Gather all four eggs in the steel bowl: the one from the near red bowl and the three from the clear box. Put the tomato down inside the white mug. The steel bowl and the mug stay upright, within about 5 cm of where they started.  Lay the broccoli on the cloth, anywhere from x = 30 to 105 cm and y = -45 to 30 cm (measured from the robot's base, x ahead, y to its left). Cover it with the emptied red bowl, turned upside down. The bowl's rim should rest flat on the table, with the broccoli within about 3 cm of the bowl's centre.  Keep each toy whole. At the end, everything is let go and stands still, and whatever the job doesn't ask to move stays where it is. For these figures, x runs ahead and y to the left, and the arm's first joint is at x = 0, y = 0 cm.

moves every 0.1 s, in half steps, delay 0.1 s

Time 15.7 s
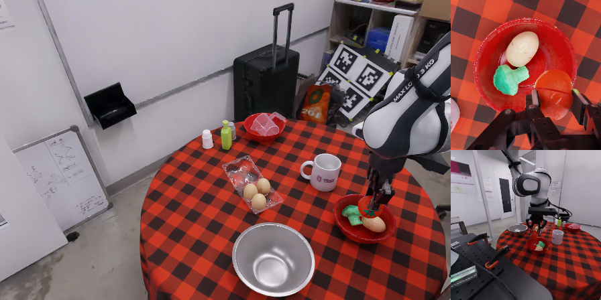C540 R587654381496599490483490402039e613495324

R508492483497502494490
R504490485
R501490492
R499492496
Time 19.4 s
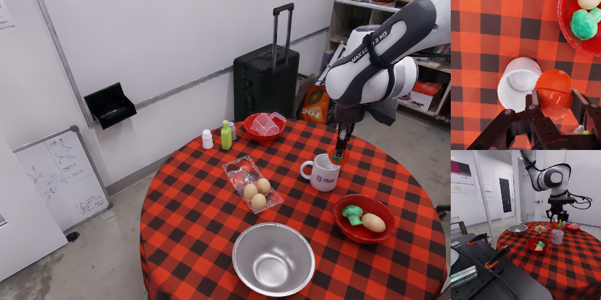C540 R576644423499600500456499410039e605507333

R488524542
R489522538
R491520536
R490520534
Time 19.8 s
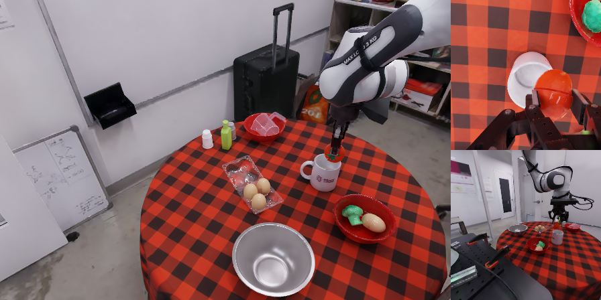C540 R575646428500600500456500410039e604511336

R490520532
R490520530
R490520528
R491518521
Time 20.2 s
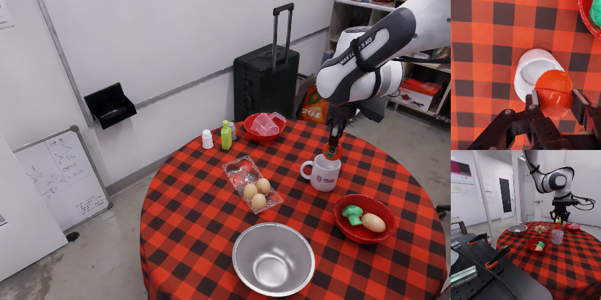C540 R575647431500600500456500410039e603513338

R492516515
R491514511
R491514509
R491512509
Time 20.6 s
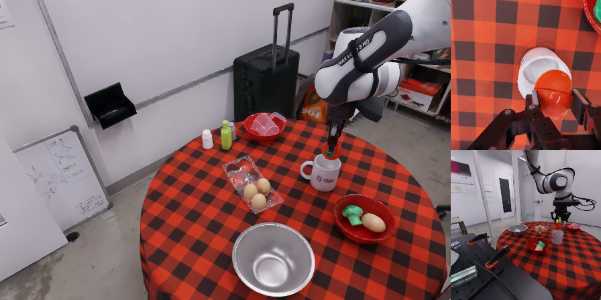C540 R574648432501600500456501410039e603514338

R493512509
R493512507
R495510505
R494506503
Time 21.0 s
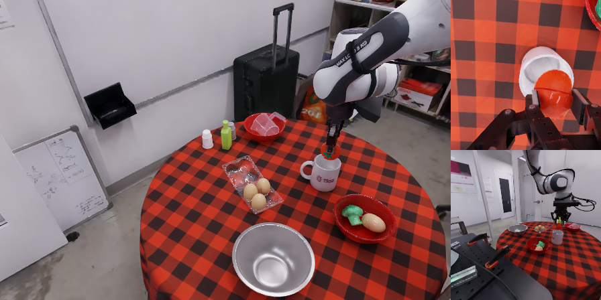C540 R574649433501600500455500411039e603516339

R496502501
hold
R500496498
R500496498
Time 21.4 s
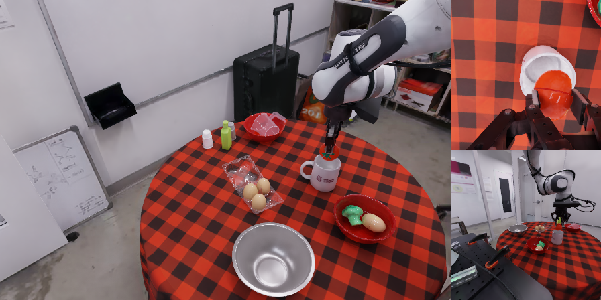C540 R573649433501600500455500411039e602516340

R499496496
R499496496
R499496496
R499496496
R499496496
R499496496
R499496496
R499496496
R499496496
R501496496
R501498496
R501498496
R501500496
R501500496
R502502498
R502500498
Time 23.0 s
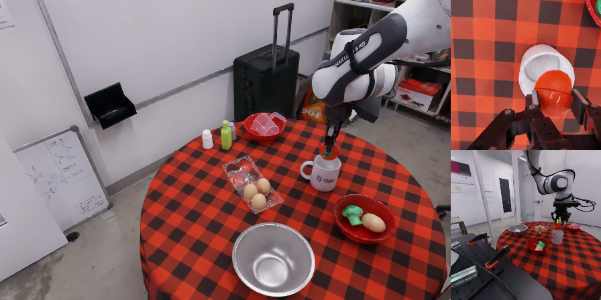C540 R573649433501600500455500411039e603516340

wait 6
R501506506
R501510510
R502514514
R502518516
R502524516
R502530516
R500532516
